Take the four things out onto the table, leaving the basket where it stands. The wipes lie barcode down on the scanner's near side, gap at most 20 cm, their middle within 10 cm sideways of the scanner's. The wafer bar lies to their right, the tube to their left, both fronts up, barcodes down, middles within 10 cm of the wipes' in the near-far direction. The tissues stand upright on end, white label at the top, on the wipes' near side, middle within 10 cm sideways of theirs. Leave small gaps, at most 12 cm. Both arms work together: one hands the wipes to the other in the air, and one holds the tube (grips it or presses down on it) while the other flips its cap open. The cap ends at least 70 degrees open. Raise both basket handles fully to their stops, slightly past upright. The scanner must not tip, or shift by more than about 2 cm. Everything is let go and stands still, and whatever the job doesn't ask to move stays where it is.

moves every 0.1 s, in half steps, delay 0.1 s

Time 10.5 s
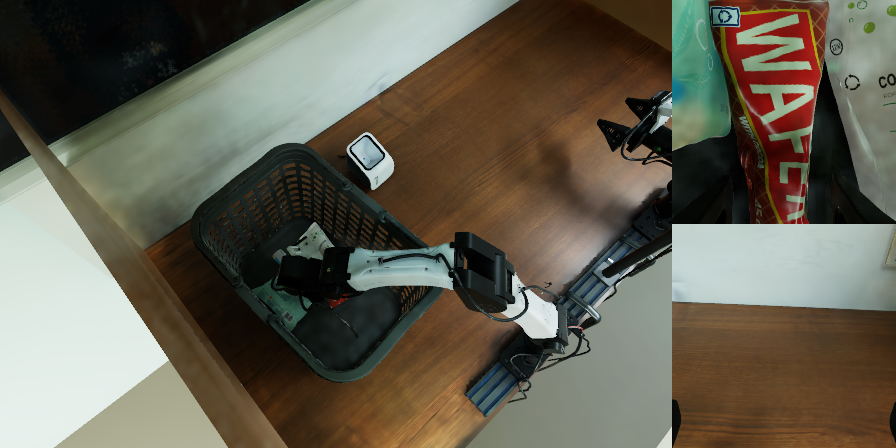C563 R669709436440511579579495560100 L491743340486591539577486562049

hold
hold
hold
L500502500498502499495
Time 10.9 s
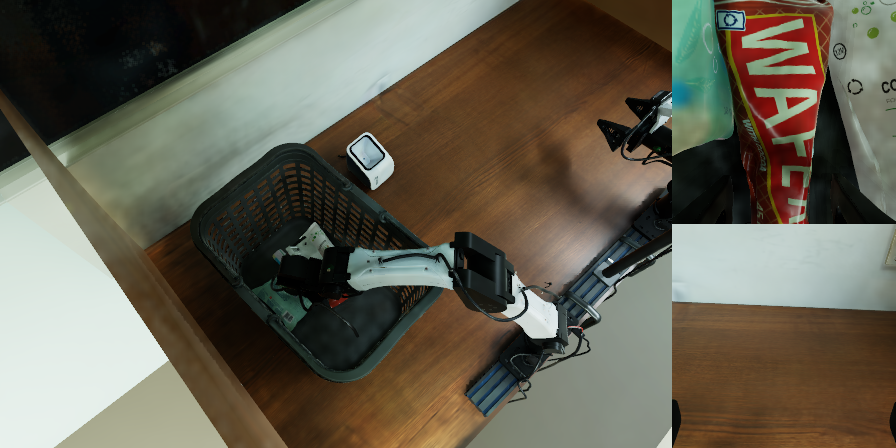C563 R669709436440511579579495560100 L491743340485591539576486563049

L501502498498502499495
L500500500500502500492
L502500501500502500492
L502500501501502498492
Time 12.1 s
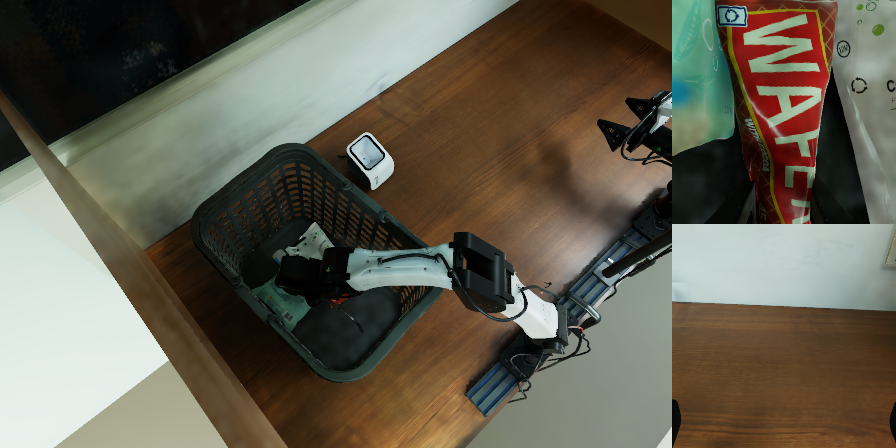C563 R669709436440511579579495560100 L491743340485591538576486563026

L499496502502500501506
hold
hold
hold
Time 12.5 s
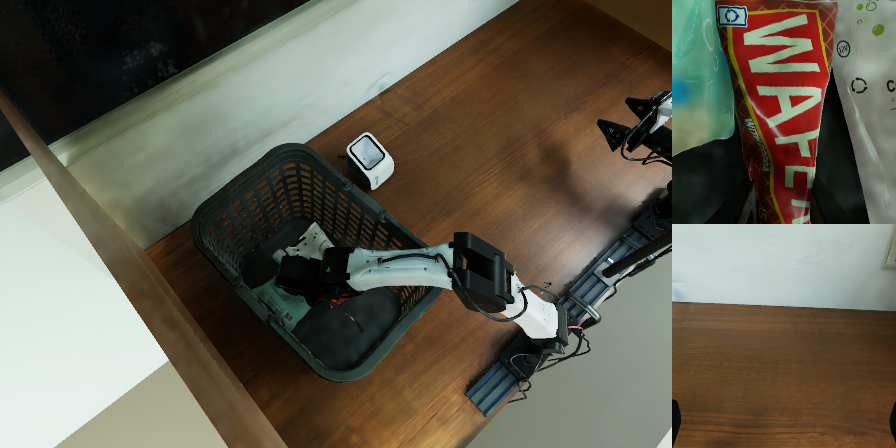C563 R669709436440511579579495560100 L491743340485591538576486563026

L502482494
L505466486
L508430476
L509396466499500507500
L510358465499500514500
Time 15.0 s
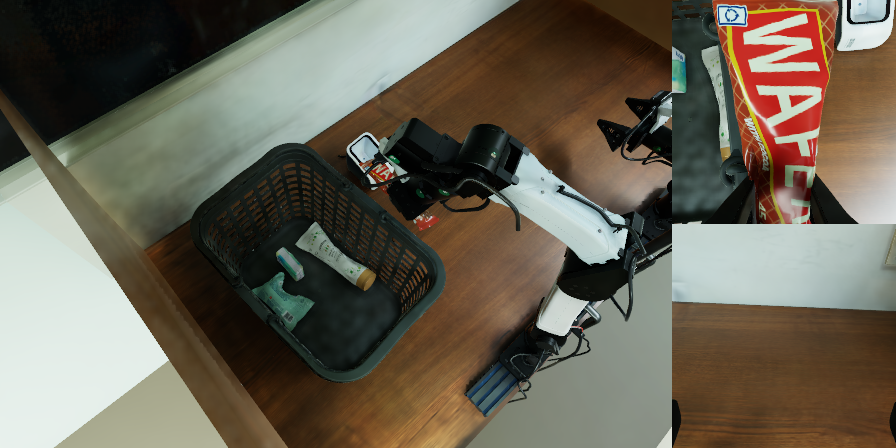C563 R669709436440511579579495560100 L531675355473590535578499563026

L555512530498486503500
L555516527499486504500
L554518529499486504500
L553520526500486503500
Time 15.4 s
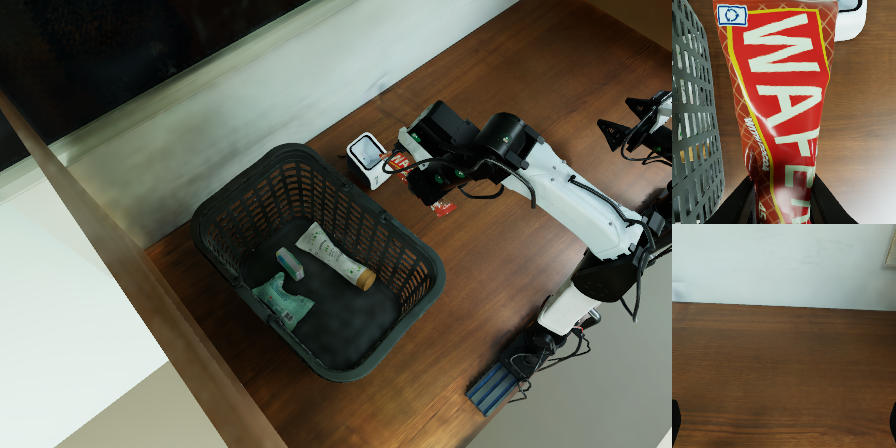C563 R669709436440511579579495560100 L539680363475591533578498563026

L550522526500486503500
L547524524502486504500
L546526526502486504500
L547526524502488504500
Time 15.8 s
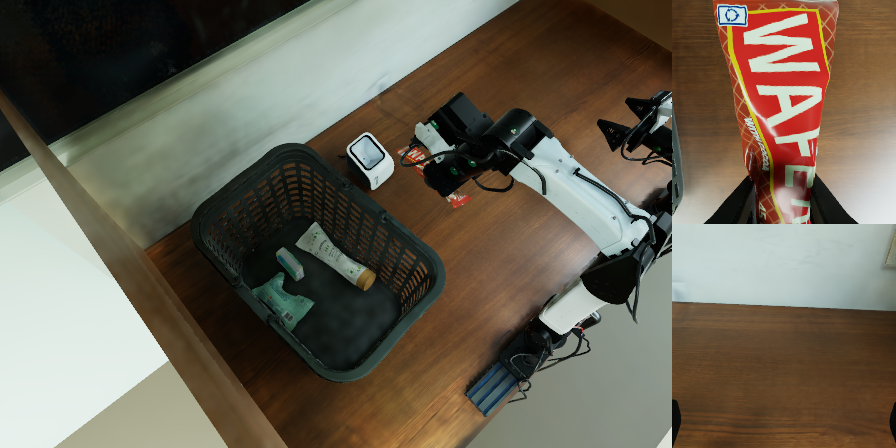C563 R669709436440511579579495560100 L550688372479592532578496562026

L544526524504488505500
L543528523504488505500
L543528523504486505500
L542530525504486505500
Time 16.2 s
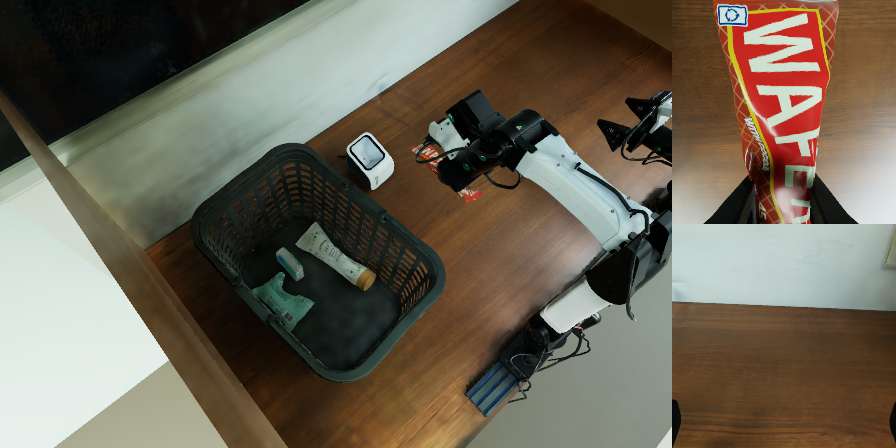C563 R669709436440511579579495560100 L560696380481593532578494562026

L540530523504486505500
L538532522504488505500
L537534524504488505500
L536538525505488504500
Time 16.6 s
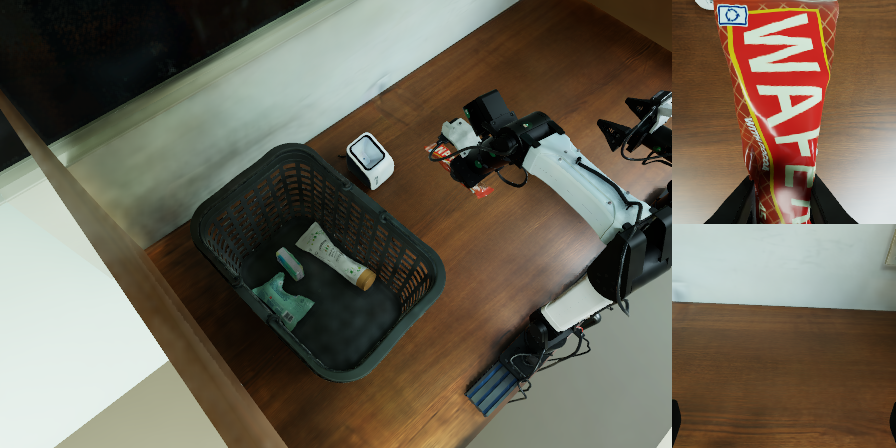C563 R669709436440511579579495560100 L569704387482593533578493562026

L536542525505488504500
L536548525502486504500
L536554525500488503500
L533558526499488502500
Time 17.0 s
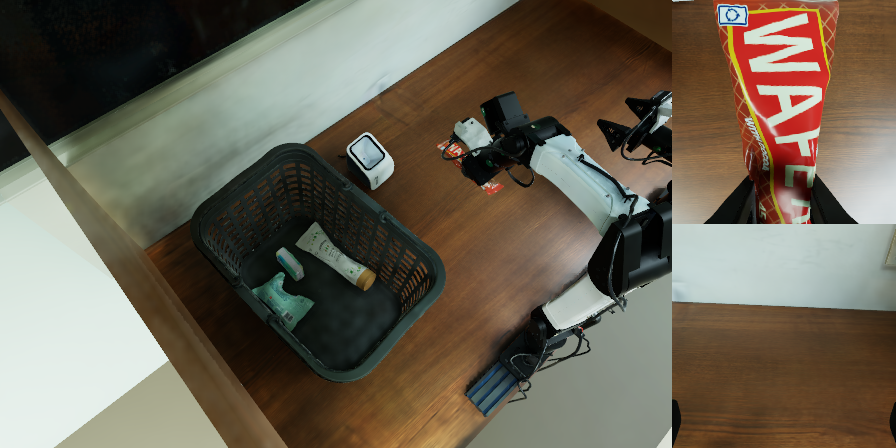C563 R669709436440511579579495560100 L577711394483592536578490561026

L531560522499486502500
L530560523500486503500
L531560522502488504500
L530562521502488504500
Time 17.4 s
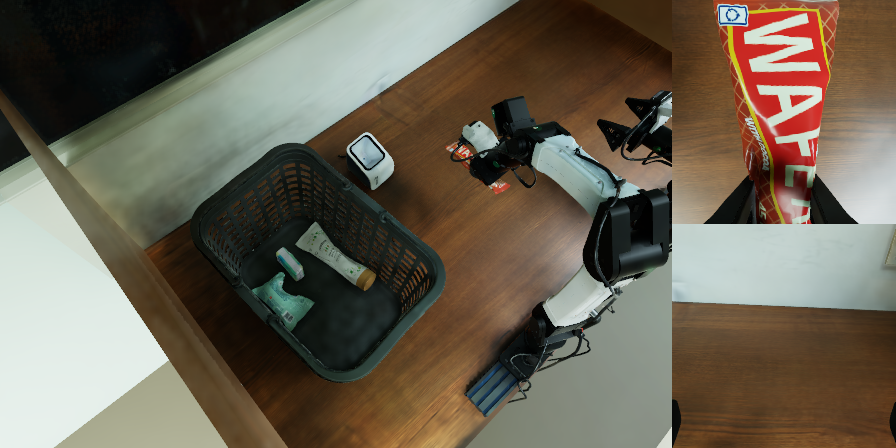C563 R669709436440511579579495560100 L585722400485592536578488562026

L528564519500488503500
L522568514500488503500
L517570511502488504500
L504548501501488506500
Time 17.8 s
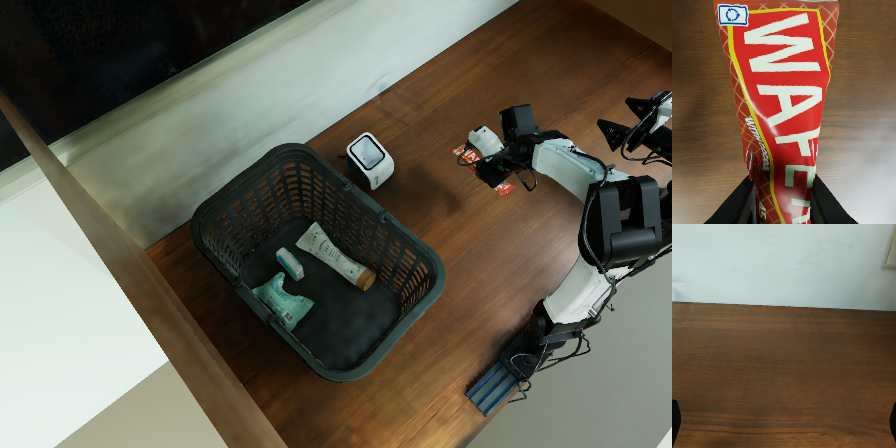C563 R669709436440511579579495560100 L592731405486592537577486562026

L498542496498488506500
L492538497502488507500
L492540497502490507500
L491532488498492506500
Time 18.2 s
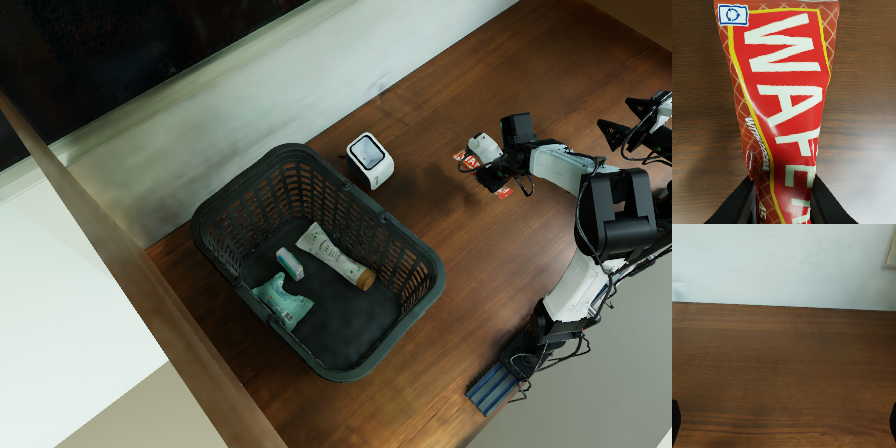C563 R669709436440511579579495560100 L594740407486592538576485563026

L487526490499492507500
L486520495501492508500
L486522492499492507500
L487522490499492507500
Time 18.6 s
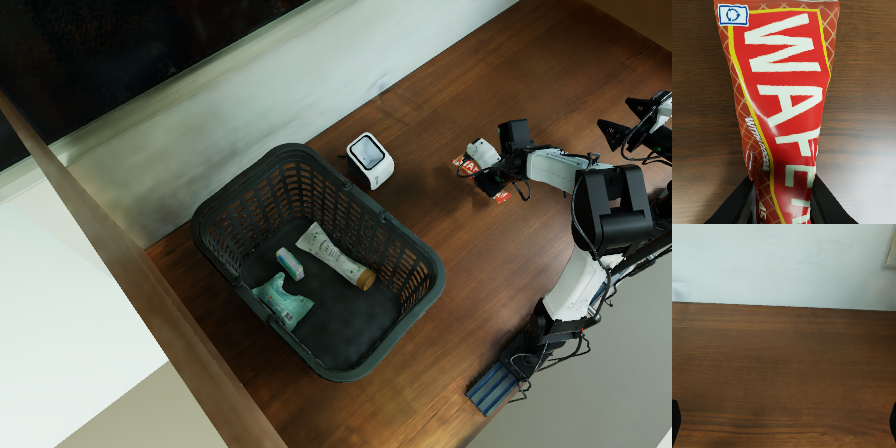C563 R669709436440511579579495560100 L595745406487592537576485563026

L487516490499492507500
L487514490499494507500
L488516493501494508500
L488516493501494508500
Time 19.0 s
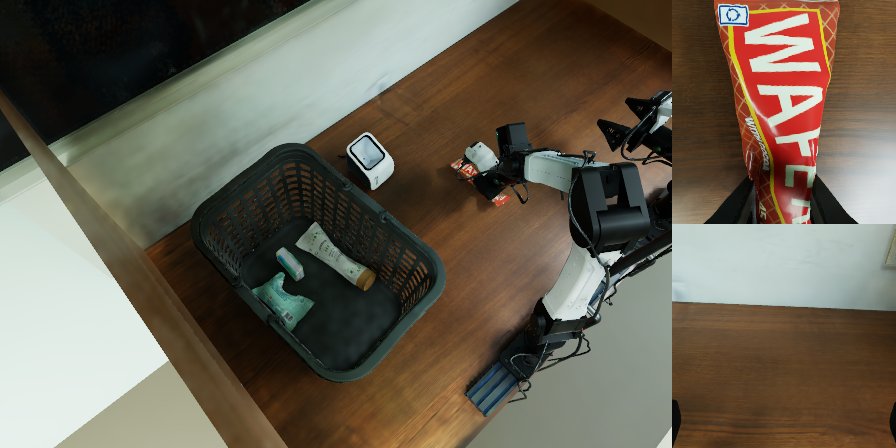C563 R669709436440511579579495560100 L595748406487592537576486564026

L487512490499494507500
L487504490499494507500
L488500493501494508500
L488500493501494508500
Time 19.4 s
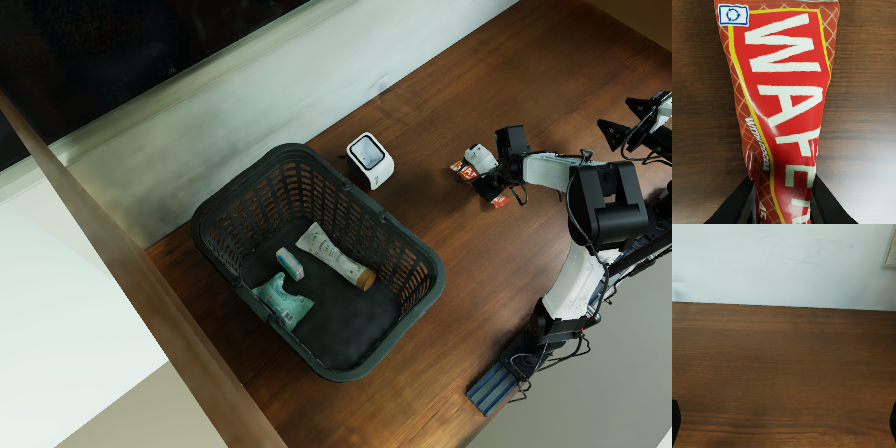C563 R669709436440511579579495560100 L595750406487592537576486564026

L488500493502494507500
L489498494501494506500
L491496495502494504500
L494496495
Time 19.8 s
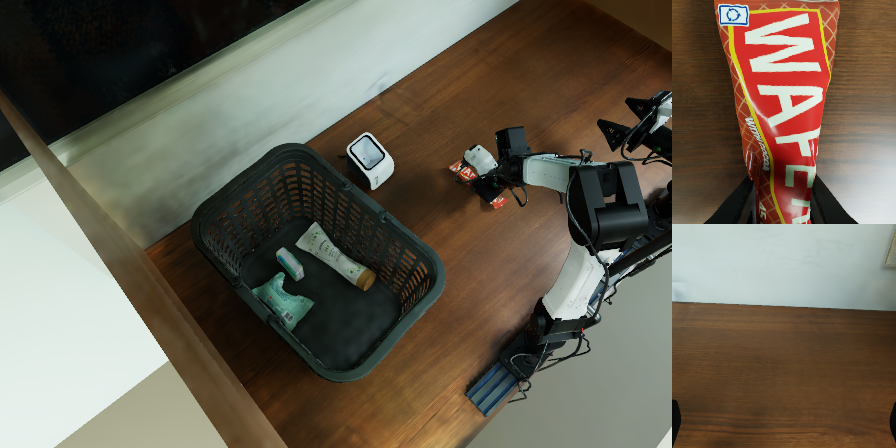C563 R669709436440511579579495560100 L594750406484592537575487565026

L495496496
L495496496
L497496498
L497496498
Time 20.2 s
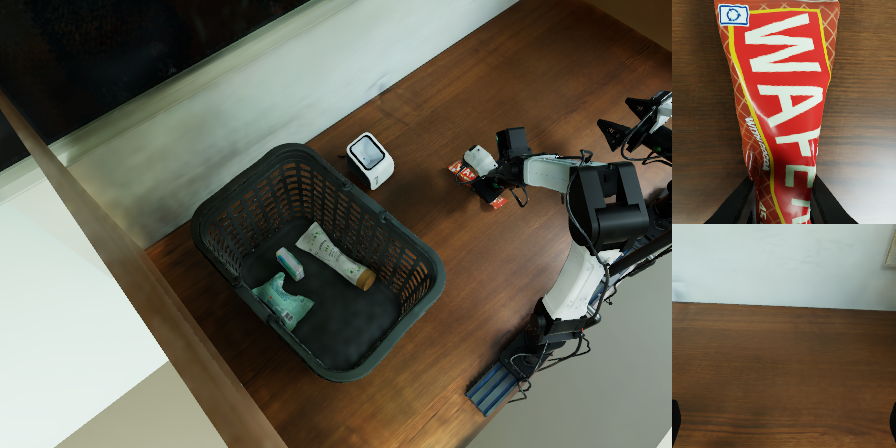C563 R669709436440511579579495560100 L594750406483591537574487566026

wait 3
L502496501
L502496501
L503496502
L503496502
L500498503
L500498503
L500498503500502500526
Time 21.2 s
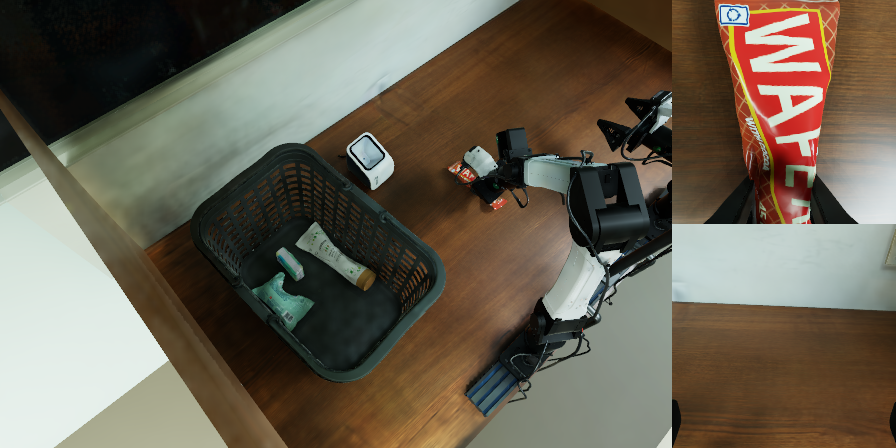C563 R669709436440511579579495560100 L593750405482591537574488566026

L503498502500502500526
L502498501500502500514
hold
hold
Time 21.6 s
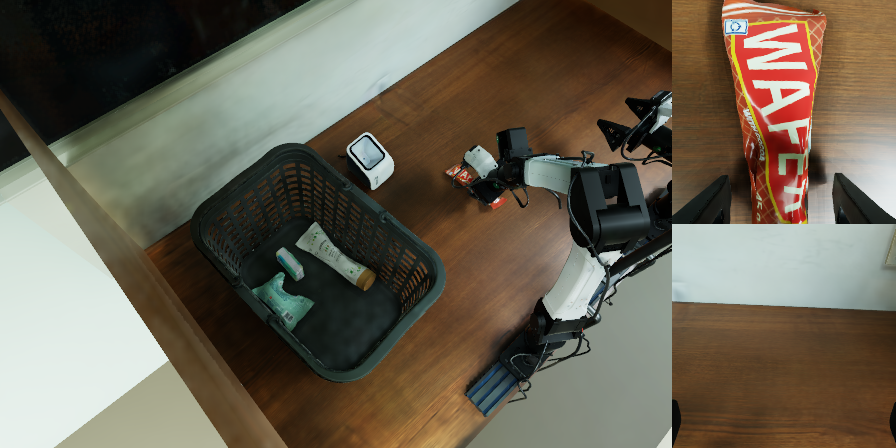C563 R669709436440511579579495560100 L593750405482591537574488566051

hold
L505480494
L509458485
L504420472
